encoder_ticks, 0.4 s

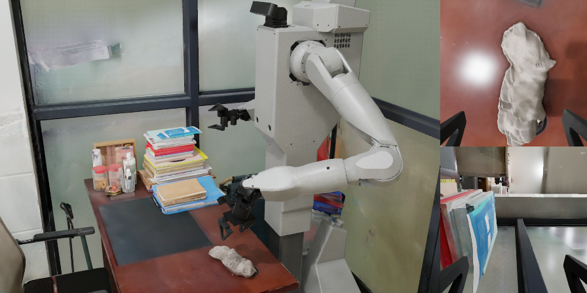R joints 59 -11 -45 107 68 47 -33, 181 -548 316, 98 21 1, -1 0 100, 90. L joints -14 54 -19 -111 -8 37 49, 381 287 139, 17 -29 -94, -93 -36 -6, 89. Camera 917 1640 1004, -32 -88 -34, -94 34 0
2716,1917,1537,3268,2823,2585,1675,90,1891,2668,1830,785,1960,2472,2607,89

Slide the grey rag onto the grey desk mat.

2720,1914,1534,3270,2816,2587,1683,90,1964,2690,1752,809,1911,2461,2688,89
